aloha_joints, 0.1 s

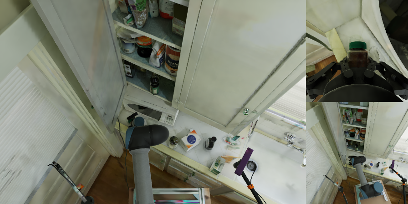R joints -172 -5 76 -179 -81 -27, 691 269 47, 28 20 -94, 58 -81 -1, 62. Camera 50 111 1729, 45 0 -89, 0 -100 0
[-3.009, -0.089, 1.327, -3.118, -1.406, -0.463, 0.73]

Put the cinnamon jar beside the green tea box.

[-3.009, -0.115, 1.349, -3.114, -1.407, -0.463, 0.48]
